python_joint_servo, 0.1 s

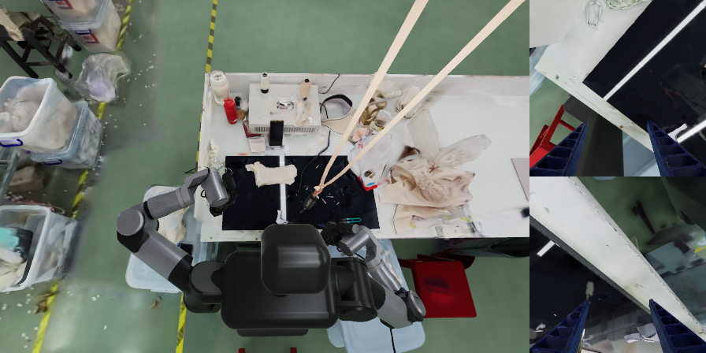R joints 21 -51 3 -143 -50 73 69, 198 -220 36, 20 26 -95, -80 60 0, 68. L joints -72 76 -55 -125 94 90 -22, 290 199 182, 0 0 -100, 70 -72 -1, 68. Camera 65 49 1215, 34 -2 -94, -1 -100 1
right.servo_j([0.375, -0.889, 0.058, -2.496, -0.874, 1.278, 1.201])
right.gripper.move(0.068)
left.servo_j([-1.257, 1.326, -0.955, -2.179, 1.648, 1.572, -0.391])
left.gripper.move(0.068)

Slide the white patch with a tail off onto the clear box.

right.servo_j([0.242, -0.788, 0.185, -2.524, -0.737, 1.396, 1.347])
left.servo_j([-1.257, 1.327, -0.955, -2.179, 1.648, 1.572, -0.391])
